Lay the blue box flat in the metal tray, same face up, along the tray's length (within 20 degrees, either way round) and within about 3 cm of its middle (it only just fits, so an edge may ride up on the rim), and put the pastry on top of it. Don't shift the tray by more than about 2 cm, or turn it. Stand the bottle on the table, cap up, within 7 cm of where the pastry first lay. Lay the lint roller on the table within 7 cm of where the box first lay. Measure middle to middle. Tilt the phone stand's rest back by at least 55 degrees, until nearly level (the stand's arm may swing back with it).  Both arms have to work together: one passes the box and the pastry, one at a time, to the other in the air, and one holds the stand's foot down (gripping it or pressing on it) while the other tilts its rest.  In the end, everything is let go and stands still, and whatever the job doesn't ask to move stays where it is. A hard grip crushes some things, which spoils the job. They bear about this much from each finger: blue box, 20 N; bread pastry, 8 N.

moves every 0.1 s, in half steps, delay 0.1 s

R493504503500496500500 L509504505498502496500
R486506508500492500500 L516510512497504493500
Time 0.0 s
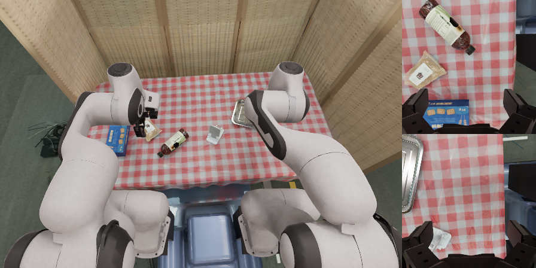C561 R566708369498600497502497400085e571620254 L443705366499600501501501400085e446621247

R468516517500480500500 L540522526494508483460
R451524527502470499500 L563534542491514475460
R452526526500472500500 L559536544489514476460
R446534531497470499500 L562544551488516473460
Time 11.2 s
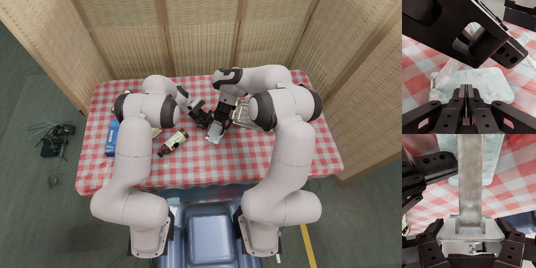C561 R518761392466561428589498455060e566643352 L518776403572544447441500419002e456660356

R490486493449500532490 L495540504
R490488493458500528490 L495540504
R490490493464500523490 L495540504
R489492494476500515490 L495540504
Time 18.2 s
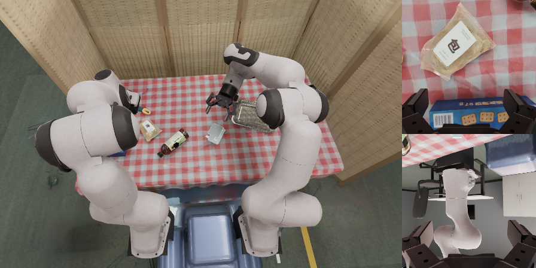C561 R517725391458529414590500456085e572643352 L413749398508600498499498400085e439617310

L469496485503494512500
L472496486503494512500
L474496485502494510500
L474496485502494510500
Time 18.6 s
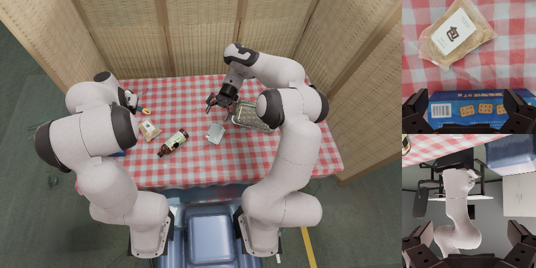C561 R517725391458529414590500456085e572643352 L409750398504600499501499400085e439617310

L476496486502494510500
L482496488501494508500
L486494489501496506500
L489494490500496504500
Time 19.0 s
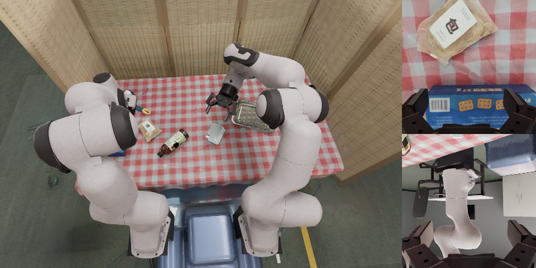C561 R517725391458529414590500456085e572643352 L407751397502600499502499400085e438617310

L490494491
L490494491
L490492491
L492492493
L497494493
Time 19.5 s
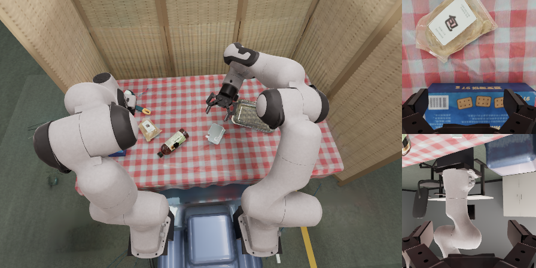C561 R517725391458529414590500456085e572643352 L406751397501600499504499400085e438617309

L499494494
L502496495
hold
hold
